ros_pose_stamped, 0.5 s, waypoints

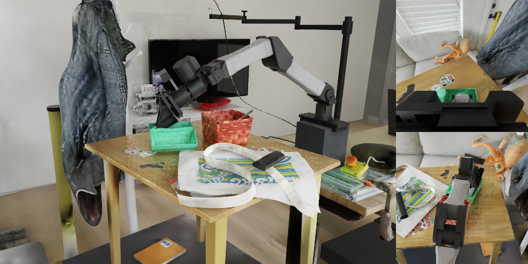R 668 -87 52, 78 -30 -55, -37 -93 -1, 35. Camera 1140 924 367, -50 -82 -28, -85 52 0
pose: {position: {x: 0.6676, y: -0.0867, z: 0.0517}, orientation: {x: 0.863, y: -0.170, z: 0.468, w: 0.085}}
gripper: {position: 0.0354}

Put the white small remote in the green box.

pose: {position: {x: 0.6686, y: -0.0864, z: 0.0559}, orientation: {x: 0.862, y: -0.168, z: 0.470, w: 0.088}}
gripper: {position: 0.0454}
